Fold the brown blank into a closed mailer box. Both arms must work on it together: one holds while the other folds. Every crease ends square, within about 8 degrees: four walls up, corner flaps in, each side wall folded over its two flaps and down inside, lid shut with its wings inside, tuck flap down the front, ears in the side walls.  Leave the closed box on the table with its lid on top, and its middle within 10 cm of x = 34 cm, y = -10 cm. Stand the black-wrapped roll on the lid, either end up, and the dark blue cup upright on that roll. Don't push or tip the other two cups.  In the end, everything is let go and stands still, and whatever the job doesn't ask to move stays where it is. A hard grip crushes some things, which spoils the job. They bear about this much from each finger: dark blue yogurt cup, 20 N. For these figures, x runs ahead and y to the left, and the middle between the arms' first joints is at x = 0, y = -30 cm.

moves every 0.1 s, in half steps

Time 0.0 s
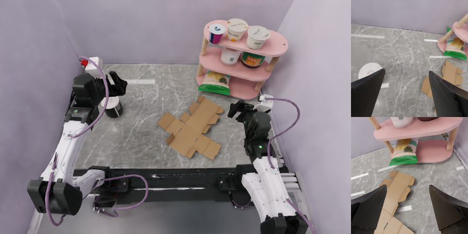C559 R576679369504515599596526492088 L442657390520527594596473487087

L520520487499504503500
L540540477500508507500
L552552467501512509500
L560544464506514510493
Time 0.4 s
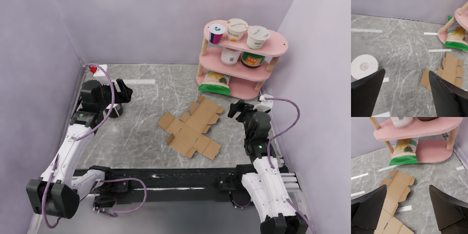C559 R576679369504515599596526492088 L448667386524533591595474484086

L554528470514512510493
L552522474516510511494
L552524474516510511500
L553526475516508511500
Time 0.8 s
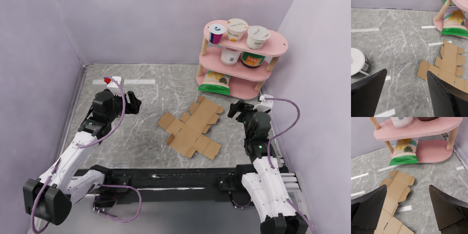C559 R576679369504515599596526492088 L458677379531535588595479475080

L551524477515508509500
L551526477517508508493
L550524478517506508493
L550524478516506506495
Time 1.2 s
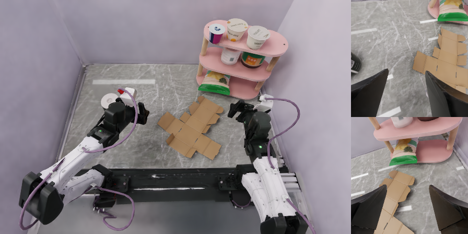C559 R576679369504515599596526492088 L468687373536537586593485467073

L551522479516506506500
L552524481516506506500
L553532483513506506500
L555536482513508506493
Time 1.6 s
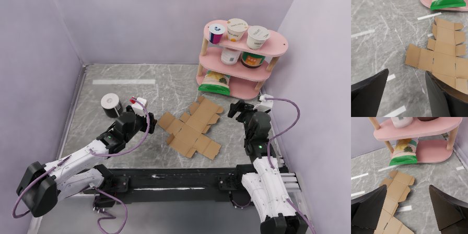C559 R576679369504515599596526492088 L477695367540538583591491460072

L556534481513508506493
L556530481514508503495
L559528481514508503500
L559526481514506503500
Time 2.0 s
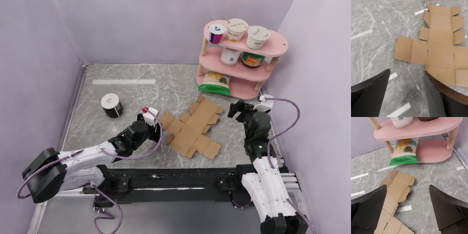C559 R576679369504515599596526492088 L486705361545540580588497453067

L556524483513506501500
L541508490513502499500
L533502496512500497493
L531496499513500494493
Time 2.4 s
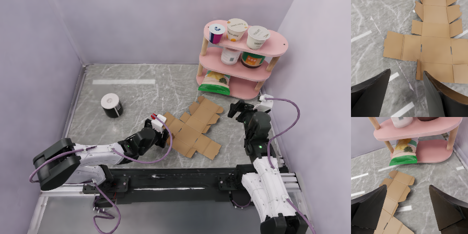C559 R576679369504515599596526492088 L492711357547540579586500449063

L531500497511502495494
L528504496510502496500
L524500497508502497500
L521494499508500497500
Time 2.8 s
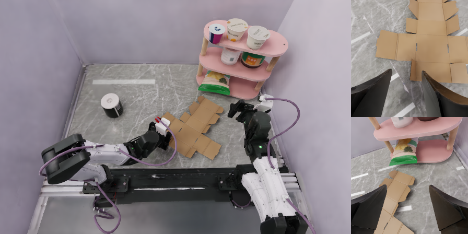C559 R576679369504515599596526492088 L496714355548540578585502447060

L518494498508500497500
L519494500508500497500
L519494500508500497500
L517494501508500497500
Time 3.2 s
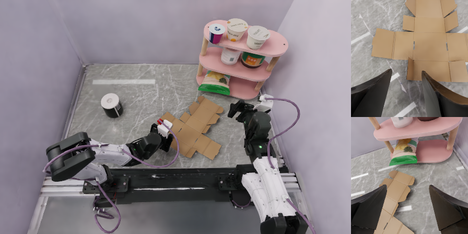C559 R576679369504515599596526492088 L498716354549541577584503445060

L514488503508500495500
L510484505508498495500
L509482506508498495500
L506484506507498496500
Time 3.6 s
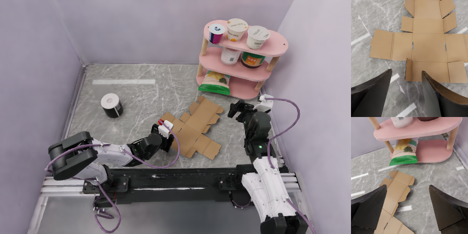C559 R576679369504515599596526492088 L498716354549540577584503445060

L506486506505498497500
L505488504506498498500
L505488504
L505490504
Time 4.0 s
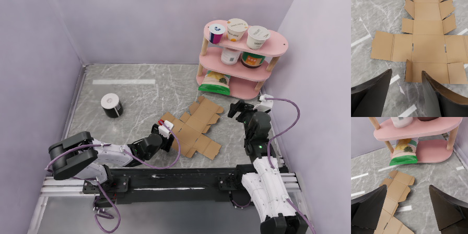C559 R576679369504515599596526492088 L499715354549538578584503446060

L505492504
L502494503
L503496501
L503496501
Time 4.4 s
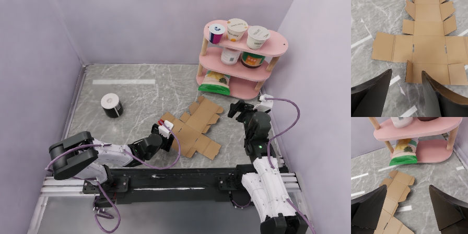C559 R576679369504515599596526492088 L499715355549538579584504446060

L503496501
L504496500
L503496501
L504496500
L503496501
L503496501
L503496501
L513516509506500494484
L520536513511500491484
L518560513511500491485
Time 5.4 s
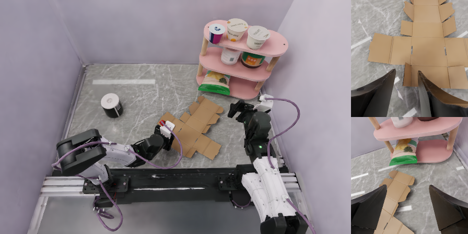C559 R576679369504515599596526492088 L501719356549536579584504446044

L507566507509500492500
L499550503510498489500
L497534502510498489500
L497514499508498490493
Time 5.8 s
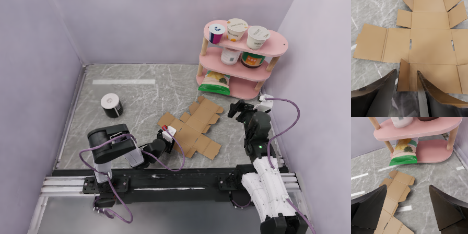C559 R576679369504515599596526492088 L503729357550534580584504446040

L493500497505500492493
L494492494504500495478
L493498493502500499482
L492504488501500502470
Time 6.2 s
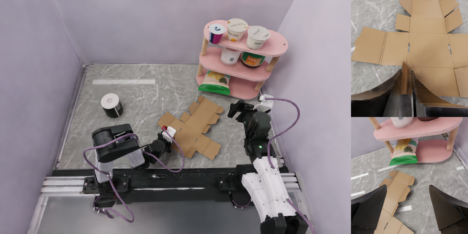C559 R576679369504515599596526492088 L504728357551530581584502446014

L494508487499498503482
L492508491499498503490
L491508494
R475510497498484494492 L482508490498492501500
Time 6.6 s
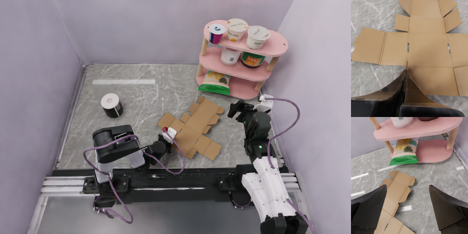C559 R576679369504515599596525492087 L505728356551530581584503446001

R450518492496470490492 L473506484498484501500
R426528488495456484487 L467506481499478503499
R412536485493446481492 L457508480497474502499
R409540484493444478488 L450510485497470502499
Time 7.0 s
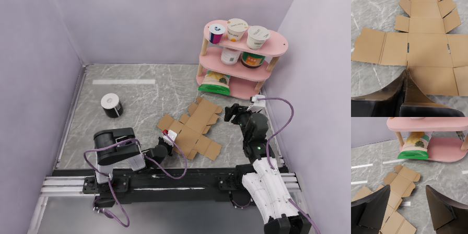C559 R567681368487517598597521509073 L504727353546528584587503451001

R411540483493444478492 L444510486495468503499
R409540484493442478487 L443510489496468505499
R410540486493442478492 L443512489496468505499
R410540486496442479487 L441512490496466505499
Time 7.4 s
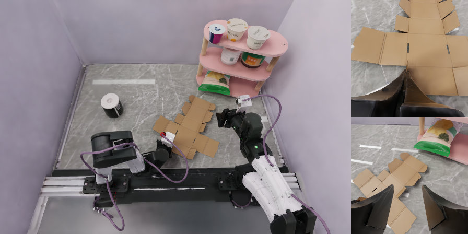C559 R555687366464524590593513534059 L501727351536528589592502462001

R408536485499442479492 L442514492497466507499
R407530484500442481487 L444510493499466506499
R409526484501442480492 L447508496499466506499
R418526483503442482486 L451506498499466503499
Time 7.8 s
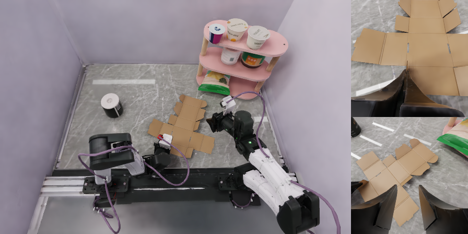C559 R543695363444534576582508557044 L496728350525529592596503473001

R424520485505440485491 L455502500499468503499
R440520484507440488485 L453504501500468504499
R450522482509438492490 L452504502500468504499
R458526479510436494484 L453502504500466504499
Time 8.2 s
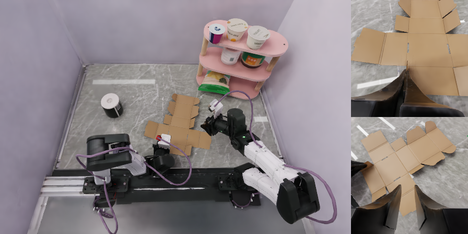C559 R536704360429542556564506576027 L493728350514530594599501485001

R464530478508436495490 L453502504500466504499
R473516484511450498493 L457502504500474507499
R474518481508452497490 L454502503501476509499
R475512483509456499490 L454502503501478509499
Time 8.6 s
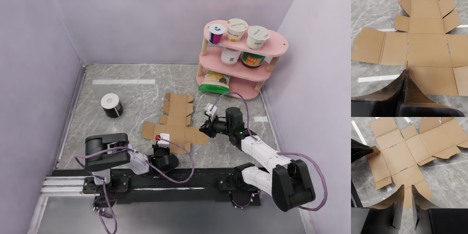C559 R533710357420545539546505589014 L491728351505530595600500495001

R477516486506458498493 L456502505504478510499
R483506492507468500500 L459502503504482510499
R484500494507472500491 L459502503504484510499
R487496494508474502491 L462502503502486511499
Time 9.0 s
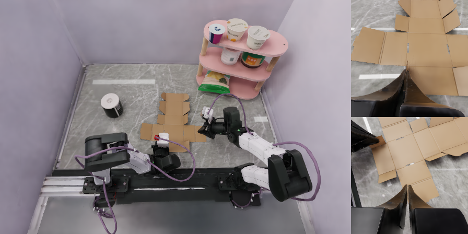C559 R532714356416547528533504594003 L489728351500531595600499501001

R486502493503474501500 L464502504502486511499
R487506491501476502500 L464502504503486512499
R487506491500478500500 L463504505503486512499
R489504490501478502500 L461504506503486512499
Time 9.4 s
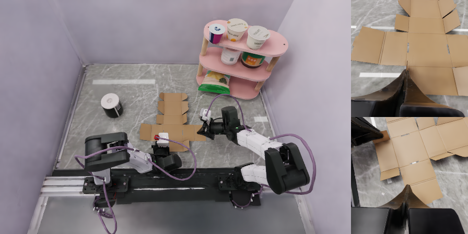C559 R531716355415548520525503597000 L489728351497531595600499504001

R490502492501480502500 L461504506503488512499
R490496495501484502500 L463504505503490512499
R492492495501488502500 L464504504504490514499
R493488497500492504500 L466504503504492514499
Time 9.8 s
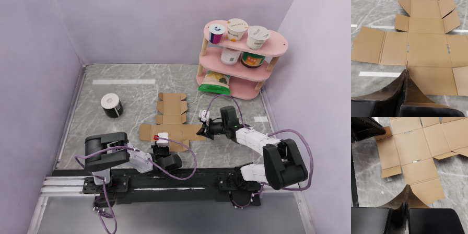C559 R531717355414549517520503598000 L488728351495531595600498506001

R493488497500492504500 L465504505504492514499
R493490497499494506500 L469504503503494512499
R493490497500494504500 L475504502504496510499
R494490499499496503500 L481504500503496508499
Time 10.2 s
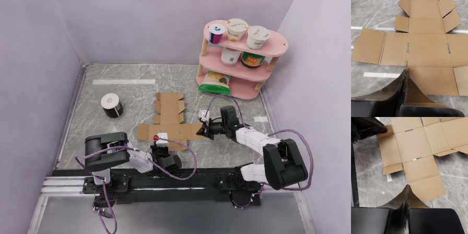C559 R530717354413548515518503598000 L486727352492529595600502508001

R497494499 L487504501
L490506499
L496504500
hold
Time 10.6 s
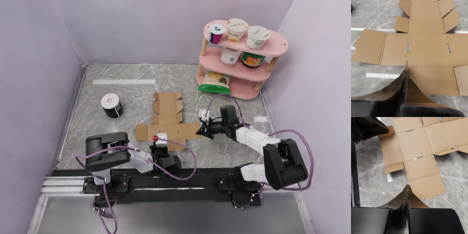C559 R530716354413547514517503598000 L485728352491529595600504509001

hold
hold
hold
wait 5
R486526490499492503500
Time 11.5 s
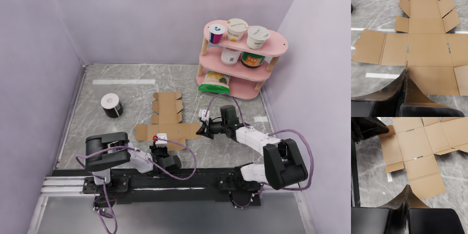C559 R530716354413547514517503598000 L485728352490528595600504509001

R473550480500484504500
R466564472502478506500
R458570460503474508500
R450562463508470512500
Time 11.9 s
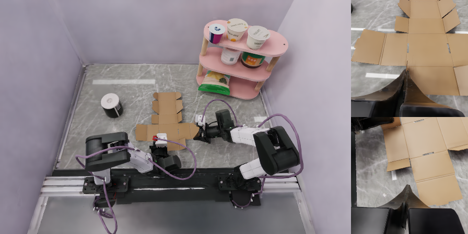C559 R526727351412548505510508599000 L485728352490528595600503509001

R454548472511474514500
R465526482513480513500
R476502492514488510500
R470486498514492510500
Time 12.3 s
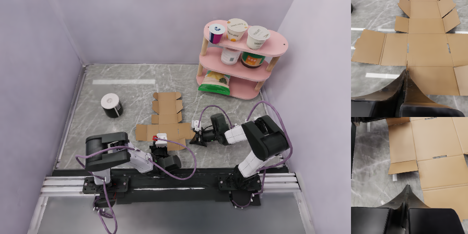C559 R523733349411545500503506600000 L485728352490528595600503509001

R464488492509492506500
R461486487505494504500
R465484489
R466480495
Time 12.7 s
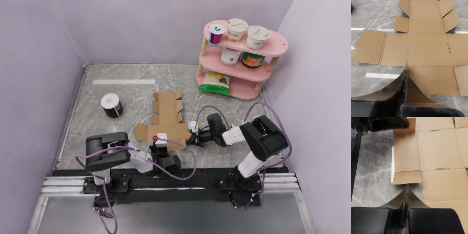C559 R518731347410543496498504600000 L485728352490528595600503509001

R465476501
R461472506504504502500
R457468511507504503500
R465472513507506503500
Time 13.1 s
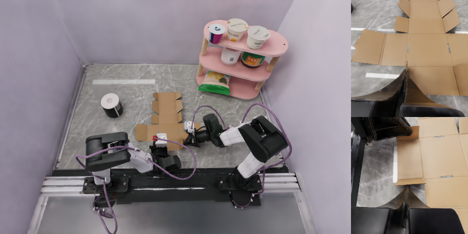C559 R513730346410543495497506600000 L485728352490528595600503509001

R473476513506506501500
R505480516506506501500
R531482518507504503500
R532486546507504503500
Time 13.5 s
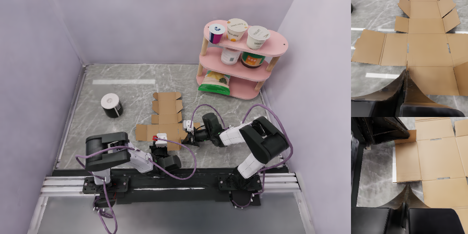C559 R514728348410543498500505600000 L485728352490528595600504509001

R524490568
R505496568
R499500572501492502500
R500504571500492500500
